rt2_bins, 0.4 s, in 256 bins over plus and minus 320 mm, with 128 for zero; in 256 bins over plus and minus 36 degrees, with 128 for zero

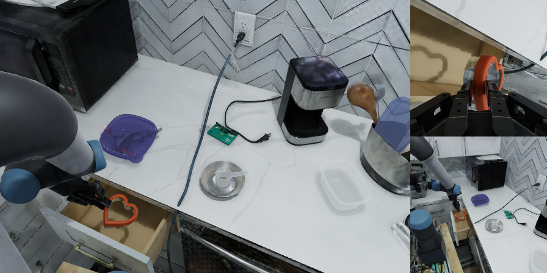R 237 268 12, 21 -57 -79, 27 -75 61, 20. Camera -82 -212 838, 61 29 -74, 42 -91 0

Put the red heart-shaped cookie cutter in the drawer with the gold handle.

0 129 128 120 128 128 128 255
